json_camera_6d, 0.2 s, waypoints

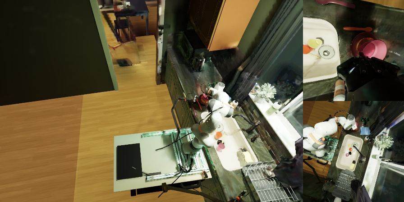R 727 -29 1990, -2 42 91, -19 -89 41, 3. Camera 1702, 0 -60 -80
{"arm": {"position": [0.727, -0.029, 1.990], "rotation": [-0.982, 0.161, -0.098, -0.187, -0.892, 0.412], "gripper": 0.003}}

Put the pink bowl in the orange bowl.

{"arm": {"position": [0.722, -0.036, 1.990], "rotation": [-0.984, 0.141, -0.113, -0.176, -0.886, 0.430], "gripper": 0.000}}
